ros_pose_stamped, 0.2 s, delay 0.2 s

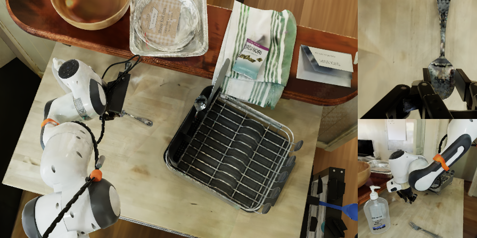R 627 214 61, 0 -30 -95, -100 -2 0, 32. Camera 221 -96 1518, 28 6 -96, 22 -98 0
pose: {position: {x: 0.6270, y: 0.2138, z: 0.0612}, orientation: {x: 0.705, y: -0.693, z: 0.107, w: 0.106}}
gripper: {position: 0.0318}

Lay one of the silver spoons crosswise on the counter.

pose: {position: {x: 0.6338, y: 0.2174, z: 0.0299}, orientation: {x: 0.712, y: -0.689, z: 0.100, w: 0.094}}
gripper: {position: 0.0000}
